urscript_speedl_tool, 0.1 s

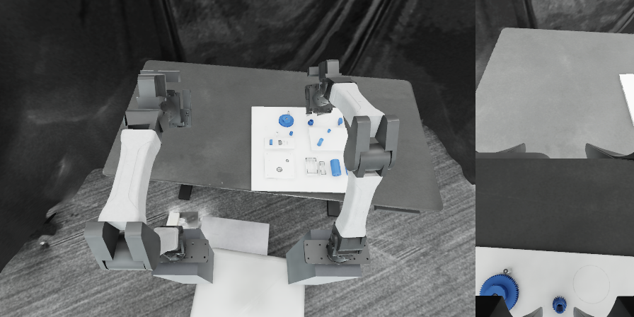R 280 807 619, -2 87 50, 100 0 4, 37. L -193 641 476, 2 66 75, 100 1 -3, 74. Camera 871, -1 88 47, 100 1 0

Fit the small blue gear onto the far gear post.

speedl(in_tool([-0.001, -0.001, -0.005, 0.00, 0.00, 0.00]), a=5) # right
rq_move(128) # right
speedl(in_tool([0.000, 0.000, 0.000, 0.00, 0.00, 0.00]), a=5) # left
rq_move(0) # left
